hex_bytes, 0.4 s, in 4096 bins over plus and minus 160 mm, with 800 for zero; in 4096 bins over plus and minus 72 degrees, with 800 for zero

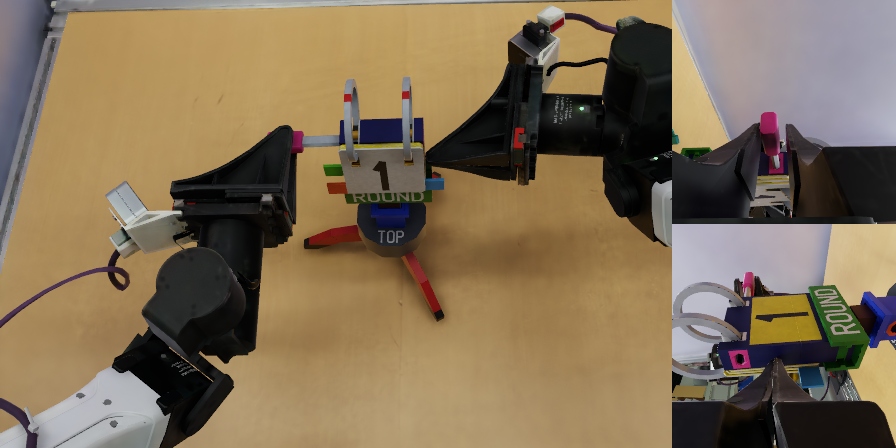R 34 634 378, -98 10 18, 10 99 -1, 0. L -117 610 378, 3 -1 100, -1 -100 -1, 22. Camera 854, -9 90 43, 99 10 0

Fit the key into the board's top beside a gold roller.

8068017FA800800800FFF8A480D8077F381A806BCF
